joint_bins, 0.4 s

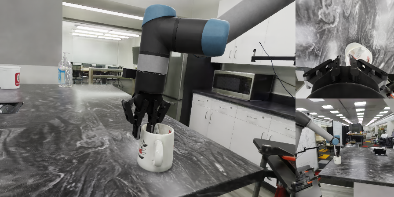R joints -184 -69 107 -131 -88 41, 579 100 102, 5 4 -100, -71 -70 -6, 28. Camera 464 529 283, 24 -95 -20, -96 -27 8

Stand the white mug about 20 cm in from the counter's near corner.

128 128 127 129 127 128 0
